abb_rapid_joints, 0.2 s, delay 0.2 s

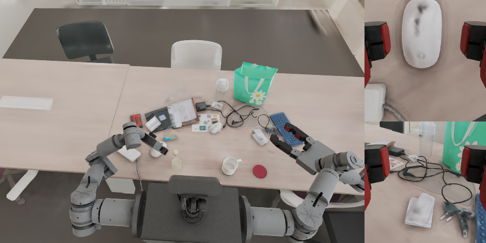R joints -15 50 33 52 -38 -123 48, 550 -522 194, 76 63 -18, 64 -77 4, 106. L joints -133 -78 144 -116 -39 111 -39, 474 222 66, 24 -17 -96, -57 -82 0, 106. Camera -147 21 1364, 53 3 -84, 6 -100 0
T_ROB_R: MoveAbsJ [-14.9,50.2,32.6,52.3,-37.6,-122.9,48.2], vmax, fine, tool0;
T_ROB_R: g_MoveTo 106.0;
T_ROB_L: MoveAbsJ [-133.2,-78.4,144.3,-115.9,-38.6,111.1,-39.3], vmax, fine, tool0;
T_ROB_L: g_MoveTo 106.0;

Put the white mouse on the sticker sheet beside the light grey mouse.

T_ROB_R: MoveAbsJ [-15.1,50.5,32.8,52.5,-37.5,-122.7,48.0], vmax, fine, tool0;
T_ROB_R: g_MoveTo 105.9;
T_ROB_L: MoveAbsJ [-132.8,-78.6,144.3,-115.8,-37.7,110.9,-39.2], vmax, fine, tool0;
